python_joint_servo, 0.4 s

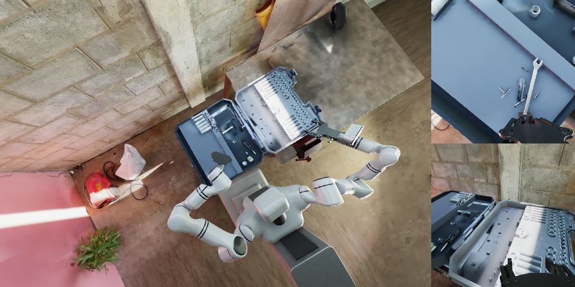R joints -26 79 -22 -102 -70 -102 143, 238 -415 168, 74 32 -59, 38 -92 -2, 62. L joints -78 -66 124 101 79 99 -207, 273 134 68, 0 0 -100, -77 -64 0, 11. Camera 320 122 1086, 11 -6 -99, -51 -86 0
right.servo_j([-0.458, 1.384, -0.375, -1.782, -1.228, -1.778, 2.492])
right.gripper.move(0.062)
left.servo_j([-1.362, -1.155, 2.158, 1.771, 1.379, 1.721, -3.609])
left.gripper.move(0.011)

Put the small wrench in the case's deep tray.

left.servo_j([-1.414, -1.122, 2.125, 1.733, 1.326, 1.765, -3.604])
left.gripper.move(0.000)
